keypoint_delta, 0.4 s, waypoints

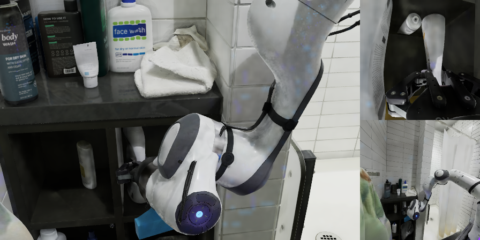R -92 487 711, -34 34 88, -93 0 -36, 22. Camera 599, 0 47 88, 100 0 0

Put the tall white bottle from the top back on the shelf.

R500500499484500494517500507
